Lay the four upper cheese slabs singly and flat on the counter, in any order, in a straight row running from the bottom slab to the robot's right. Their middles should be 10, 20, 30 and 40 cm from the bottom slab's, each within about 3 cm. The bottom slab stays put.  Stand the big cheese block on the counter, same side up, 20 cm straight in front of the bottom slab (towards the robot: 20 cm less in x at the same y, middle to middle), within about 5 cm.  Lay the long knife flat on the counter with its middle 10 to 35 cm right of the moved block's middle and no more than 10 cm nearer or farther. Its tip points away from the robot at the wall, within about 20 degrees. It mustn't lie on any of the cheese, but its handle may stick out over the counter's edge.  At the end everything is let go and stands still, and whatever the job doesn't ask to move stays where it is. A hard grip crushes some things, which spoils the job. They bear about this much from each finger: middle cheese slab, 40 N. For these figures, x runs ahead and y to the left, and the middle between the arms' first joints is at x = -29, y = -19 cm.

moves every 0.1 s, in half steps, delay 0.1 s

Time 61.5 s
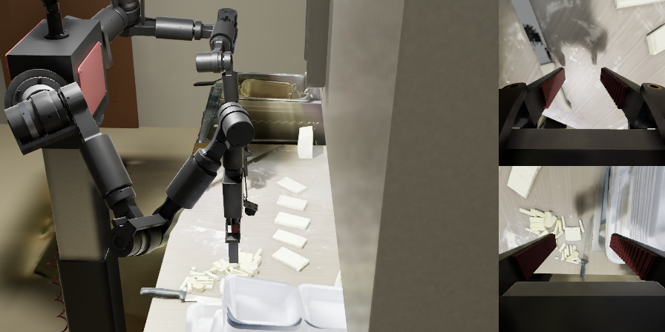C528 R490742587501600502497502400087e443711563 L485764729506600496562494422060e478665812

L453500547505478509500e499488526
L463502539506482506500e499490519
L473500529505486504500e498492513
L485500518502494503500e499496507
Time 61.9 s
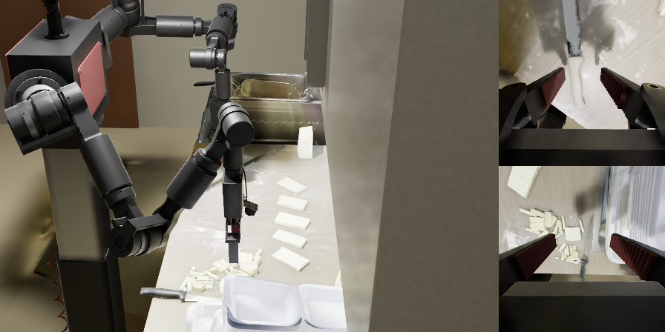C528 R490742587501600502497502400087e443711563 L477764737501600500573499431060e478663816

L493500508e500498504
hold
hold
hold
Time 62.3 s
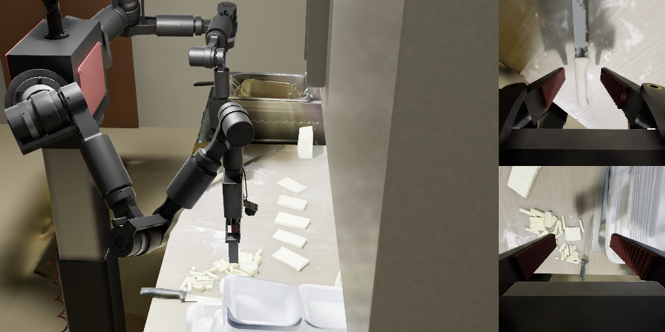C528 R490742587501600502497502400087e443711563 L476764738500600500573500432060e477662817

hold
L503510501
L505518502
L505522502500498500500
L503524501
L500524500
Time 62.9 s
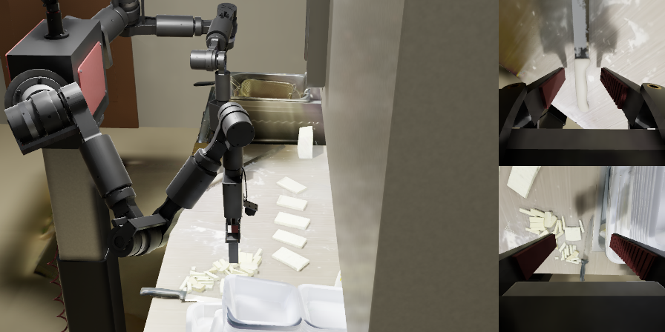C528 R490742587501600502497502400087e443711563 L477768738500600500574500432060e477664817

L498524501
L498522501
L500520500
L500514500e497520499
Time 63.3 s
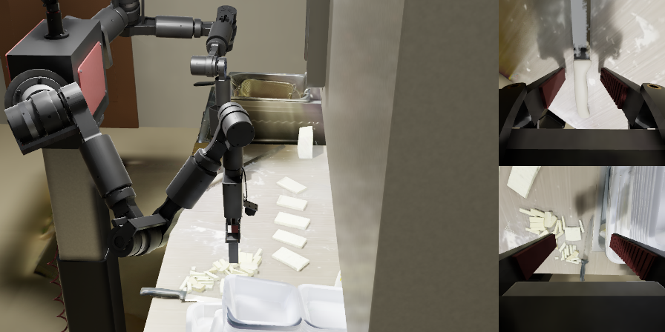C528 R490742587501600502497502400087e443711563 L477772738500600500574500433060e477666817

L500510500e497518499
L498506501500498500460
L498502501500498500460
L500500500500500500460
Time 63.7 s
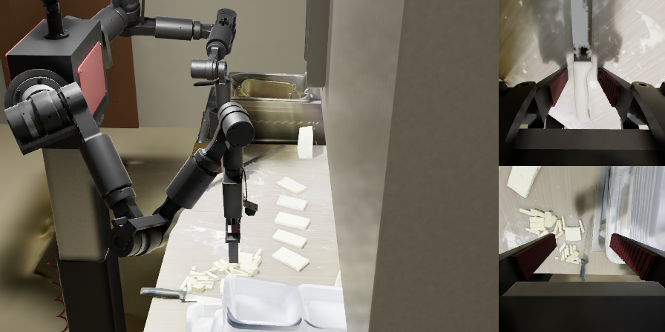C528 R490742587501600502497502400087e443711563 L477774738500600501574500433032e477668817

L500500500500500500469
L500500500500500500469
L500500500500500500469
L500496500
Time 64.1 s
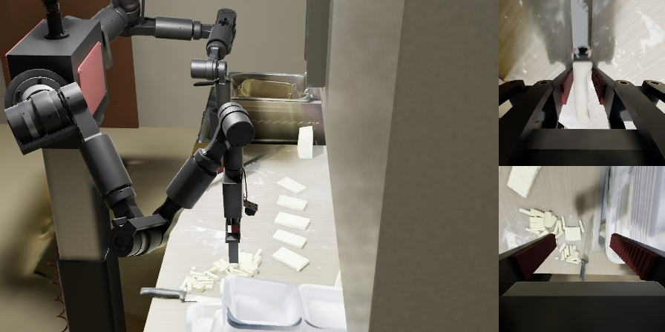C528 R490742587501600502497502400087e443711563 L477774738500600501574500433032e477668817

L500492500
L500484500
L500478500
L500474500
L502474499
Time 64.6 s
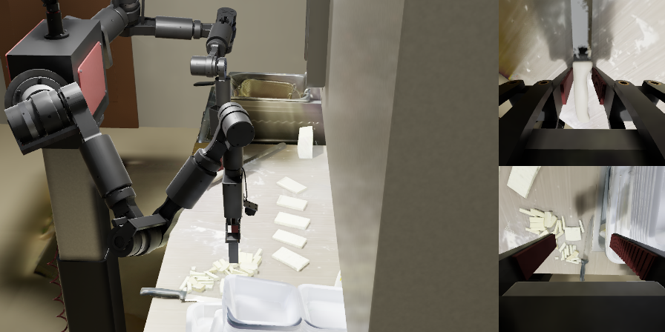C528 R490742587501600502497502400087e443711563 L477770738500600501574500433032e477667817

L502474499
L502474499e500500500
L502484499e499506498
L501496497
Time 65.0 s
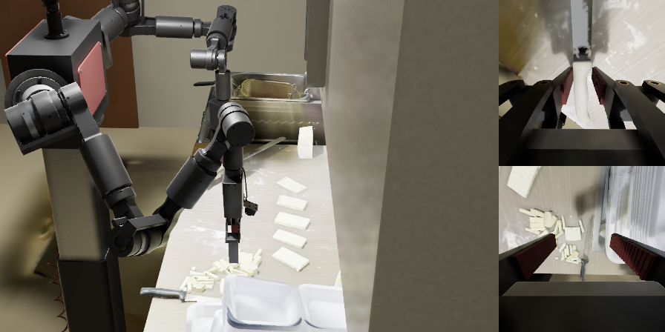C528 R490742587501600502497502400087e443711563 L477765738500600500575500433032e477665817

hold
hold
hold
L498500492502506499490e501504490
L490500469502518499490e502516467
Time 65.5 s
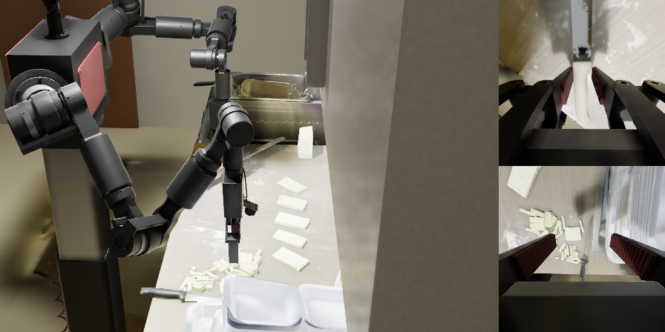C528 R490742587501600502497502400087e443711563 L477765738500600501573501432032e477667815

L476502438501532497490e502532439
L461502410499544498490e497546412
L442504393499552498490e488556392
L423502383500556500490e475564379
